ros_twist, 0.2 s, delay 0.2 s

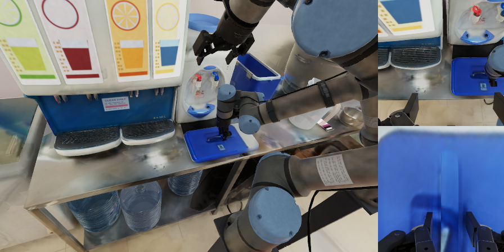R 479 136 52, 0 -23 -97, -100 -1 0, 42. L 371 360 537, 48 1 -88, 0 -100 -1, 87. Camera -79 616 765, 65 -31 -69, -32 -94 12

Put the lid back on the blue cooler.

right_twist: {linear: {x: 0.000, y: 0.000, z: 0.000}, angular: {x: 0.00, y: 0.00, z: -0.02}}
right_gripper: {position: 0.000}
left_twist: {linear: {x: 0.000, y: 0.000, z: 0.000}, angular: {x: 0.00, y: 0.00, z: 0.00}}
left_gripper: {position: 0.088}
